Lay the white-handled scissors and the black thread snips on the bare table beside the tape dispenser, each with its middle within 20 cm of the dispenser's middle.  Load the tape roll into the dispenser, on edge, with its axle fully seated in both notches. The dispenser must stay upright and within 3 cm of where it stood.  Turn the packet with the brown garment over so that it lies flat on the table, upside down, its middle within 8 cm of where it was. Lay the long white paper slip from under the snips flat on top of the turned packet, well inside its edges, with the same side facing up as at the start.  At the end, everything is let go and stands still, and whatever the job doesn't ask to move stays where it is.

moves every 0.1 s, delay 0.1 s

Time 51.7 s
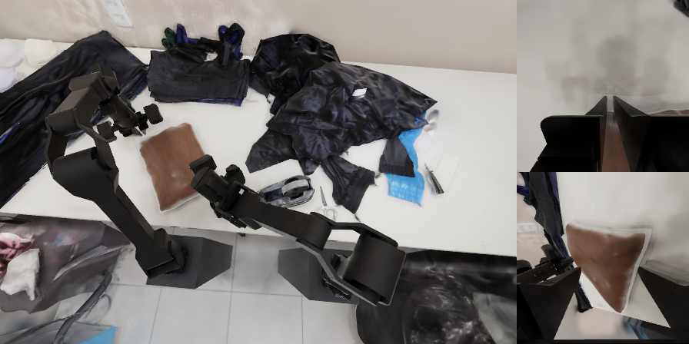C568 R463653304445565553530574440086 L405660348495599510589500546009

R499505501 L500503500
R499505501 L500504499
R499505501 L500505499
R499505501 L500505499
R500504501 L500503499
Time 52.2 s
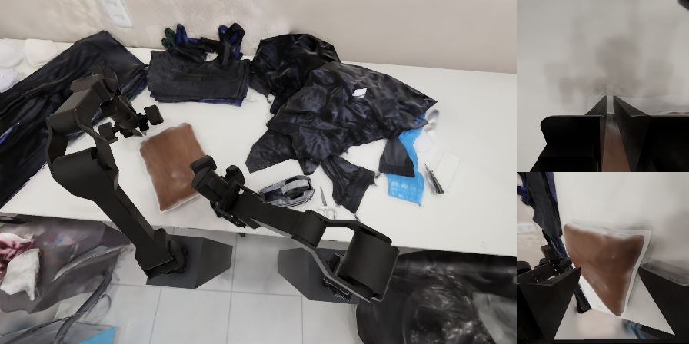C568 R463655305445565553530574440086 L405662348495599510589500546009

R500503501 L501503499
R500504501 L500504499
R499505501 L501505499
R500505500 L501504499
R500503500 L501502499
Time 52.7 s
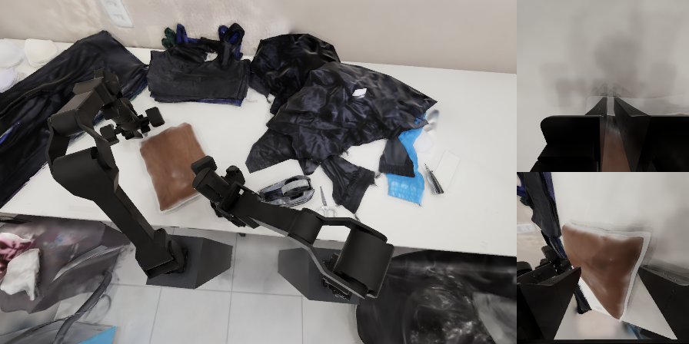C568 R463656305445564553530575440086 L405663347495599510589500546009

R500502500
R500502500
hold
R500502499
R501502499
hold
R501502500
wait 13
R500503500 L499502500
R500504500 L500504501
R500505500 L500503500
R501504499
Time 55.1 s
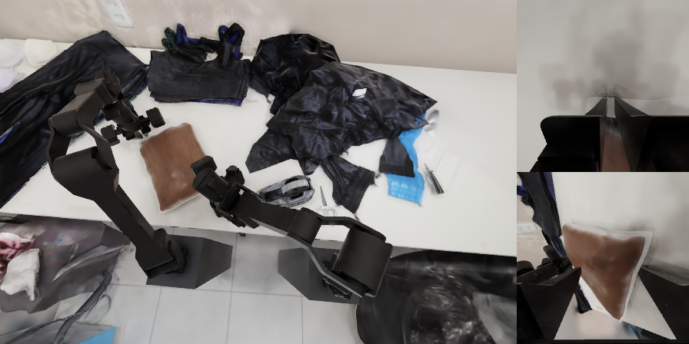C568 R463656305444564553529575441086 L405664347495599510589500546009

R501503499
R501504499
R501503500
R500503499
R501504499
R500503500
R501503499
R501502500
R501503499
R500504499
R501503499
R501502500
R501504499
R500503499
R501503499
R501502500
R501504499
R501499500
R501495500
R497496505 L502500497
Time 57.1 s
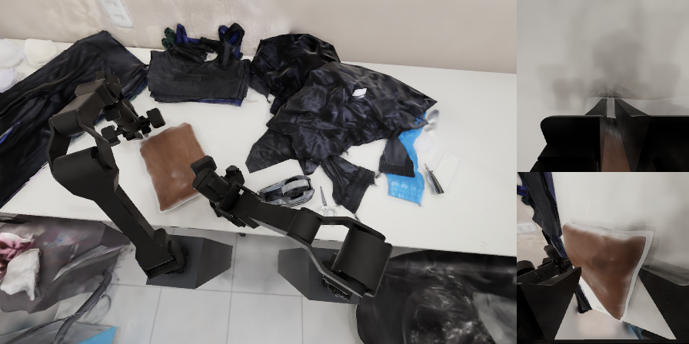C568 R463656306445564553529575441085 L405665347495599510589500546009

R494497510 L503499496
R495497509 L502501496
R494498508501499500500
R493497511
R493496508
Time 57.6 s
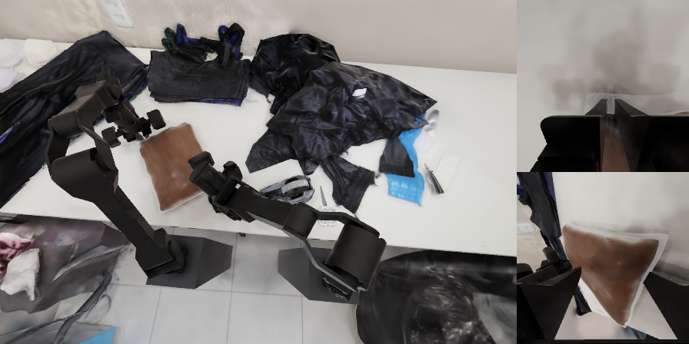C568 R461656309445565552532574441085 L405665346495599510589500546009

R500500500500500500500 L500500500
R500500500500500500500
R500496497
R502499496
R501500498
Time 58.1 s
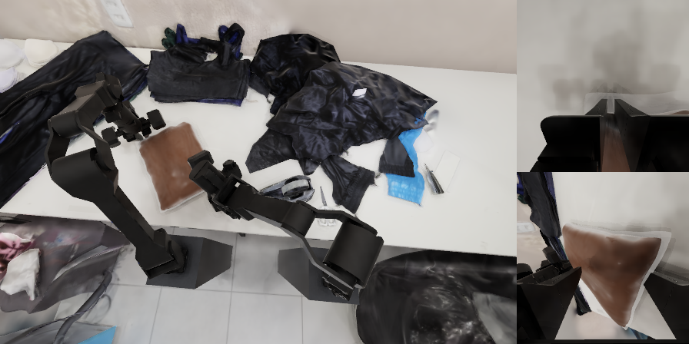C568 R461656309445565553531574441085 L405665346495599510589500546009

R498497503501500500500
R495493506502500501500 L500499501500499501500
R495488504507501504500
R495484501511501507500
R497481500514500508500
